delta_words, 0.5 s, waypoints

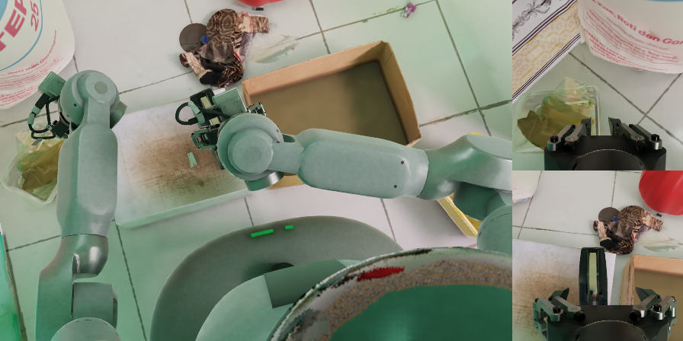R -61 1013 296, -19 90 40, 90 -1 43, 97. L -427 1146 325, -48 87 9, 47 17 86, 25. Camera 1262, 0 98 19, 100 0 0

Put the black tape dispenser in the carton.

R left 15 near 4 tipaway 0 L left 7 down 9 away 1 tipnear 1 ccw 2 close 1
